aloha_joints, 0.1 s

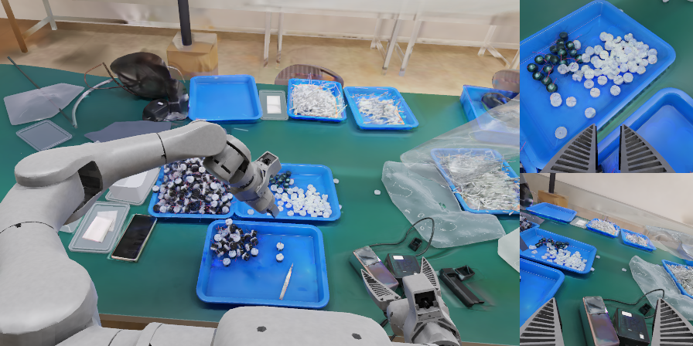R joints -155 6 5 -167 -20 -24 17, 362 -256 182, 93 0 -38, 12 -95 29, 119. L joints 8 40 85 -98 -107 54 32, 596 16 86, 39 -30 -87, -62 -78 -1, 28. Camera -109 33 852, 75 2 -66, 6 -100 4
[0.132, 0.706, 1.481, -1.702, -1.863, 0.947, 0.562, 0.23, -2.708, 0.103, 0.089, -2.911, -0.348, -0.419, 0.295, 0.99]

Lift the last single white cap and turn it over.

[0.251, 0.687, 1.417, -1.526, -1.885, 0.828, 0.683, 0.24, -2.708, 0.103, 0.089, -2.911, -0.348, -0.419, 0.295, 0.99]
